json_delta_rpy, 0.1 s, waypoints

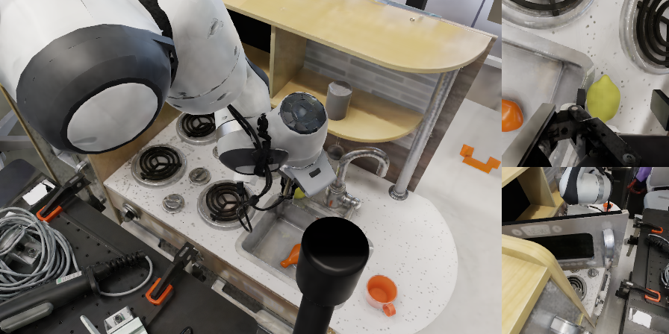R 671 -125 57, 30 20 -93, 86 38 36, 67. Camera 153 -405 812, 51 38 -77, 60 -80 0

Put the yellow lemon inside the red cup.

{"arm": {"position": {"x": 11.7, "y": -12.2, "z": -15.9}, "rotation": {"roll": -0.6, "pitch": -0.1, "yaw": 0.4}}}
